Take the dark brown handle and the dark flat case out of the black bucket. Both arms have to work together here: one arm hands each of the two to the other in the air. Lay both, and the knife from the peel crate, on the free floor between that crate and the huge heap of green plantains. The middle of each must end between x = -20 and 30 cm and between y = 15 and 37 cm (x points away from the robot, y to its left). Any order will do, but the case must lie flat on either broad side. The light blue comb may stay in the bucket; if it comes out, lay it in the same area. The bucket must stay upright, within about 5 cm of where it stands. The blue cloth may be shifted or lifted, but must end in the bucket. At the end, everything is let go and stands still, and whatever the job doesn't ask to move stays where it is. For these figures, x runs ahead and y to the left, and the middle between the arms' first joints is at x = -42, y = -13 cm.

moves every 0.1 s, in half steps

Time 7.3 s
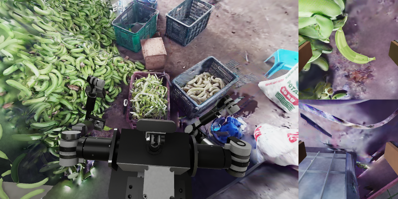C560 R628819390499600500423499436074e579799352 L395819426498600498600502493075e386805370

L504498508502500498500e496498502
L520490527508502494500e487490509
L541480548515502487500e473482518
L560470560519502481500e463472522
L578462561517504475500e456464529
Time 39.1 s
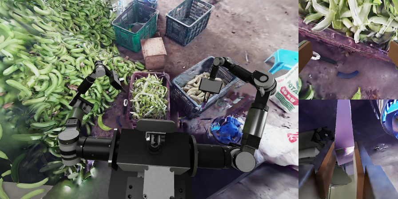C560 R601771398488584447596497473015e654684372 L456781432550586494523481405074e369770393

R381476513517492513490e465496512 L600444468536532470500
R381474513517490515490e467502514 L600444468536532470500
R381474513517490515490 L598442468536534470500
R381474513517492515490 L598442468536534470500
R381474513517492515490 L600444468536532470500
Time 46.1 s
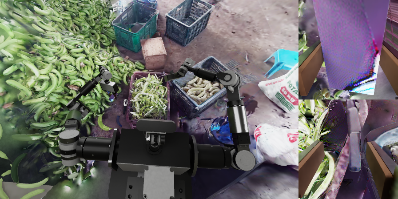C560 R546793466485587547595500531039e616690384 L423823435512596476591480464047e363774389

L465614488491470521500
L471616488493474518500
L479618485495480514500
L485618485499482512500
Re508508504 L485618485499484512500
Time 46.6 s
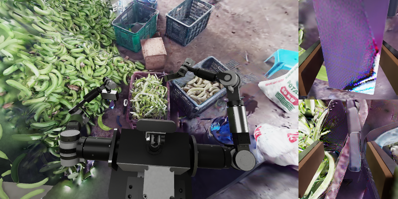C560 R546793466485587547595500531039e617690384 L416855432503597475599493485047e365785383

Re508508504 L485618483499486510500
L489606485498488508500
L491592487498490508500
L496568492498494504500
L500548496
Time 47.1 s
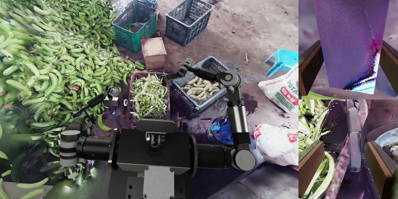C560 R546793466485587547595500530039e617691384 L414879430499597474600499494047e370793379

L500530500
L500520498
L500510498
hold
hold
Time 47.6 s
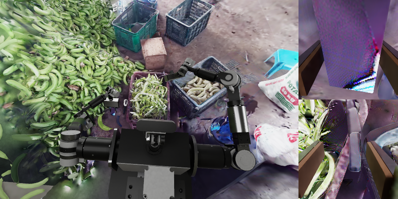C560 R546793466485587547595500530039e617692384 L414882430499596474600499494047e371794378

hold
R500512508498500498500 L500500500500500500518
R501524516494502498500 L500500500500500500518
R500544530488502497500 L500494500500500500507
R503560542486500495500 L500486502
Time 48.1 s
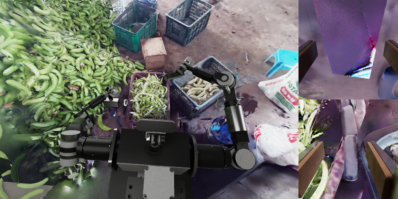C560 R547799471487590542595500530039e614700387 L414881430499596473600499494064e371793379

R500562534488500497500 L500470504
R498554526490502497500 L500458506
R497542514494500498500 L500444508
R496534502 L501434510
R500522500 L501446510
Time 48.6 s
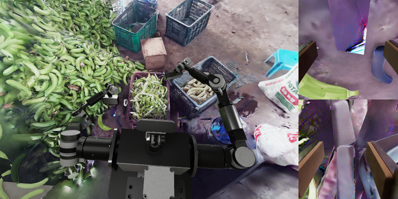C560 R547809475489592536596500529040e608712389 L414868431499596473600499493064e368790380

R500500500 L500500500
R500500500 L500500500
R500494502 L500488500
R500490500 L500492504
R500496500
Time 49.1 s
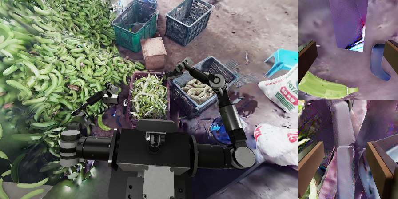C560 R547807476489592536596500530040e608712389 L414867431499596473600499493064e368790381

hold
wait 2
R496500508500502500494
R493500514500502500494
R489502515498500500495
R489502515
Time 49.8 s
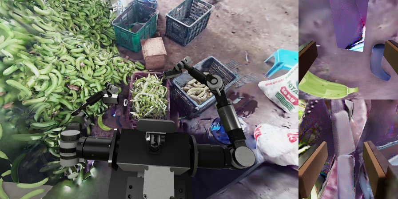C560 R546807478489593536596500529033e605714389 L414867431499596474600499494064e368790381

R493502508
hold
hold
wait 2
R500504500
R500506500
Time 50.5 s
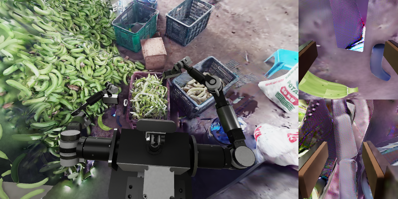C560 R545808479489593536596500529032e603716389 L414867431499596474600499494064e368790381

R500504500
R500504500
R500504500
R500506500
R500506500
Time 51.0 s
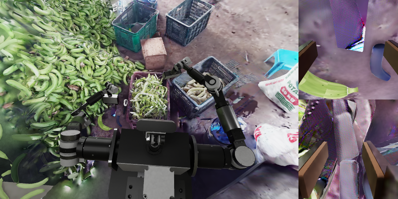C560 R545809479489593536596500529032e603717389 L414867431499596474600499494064e368790381

R500504500e510508501
R502502500e512508501
R500504500
R500506500
R500506500
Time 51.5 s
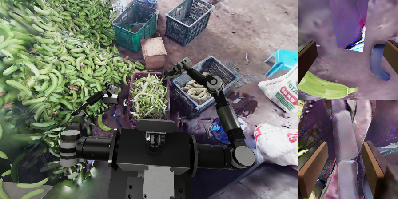C560 R545810479489593536596500529032e604718390 L414867431499596474600499494064e368790381

R500504500
R500504500
R500504500
R500506500
R502506500502500502500
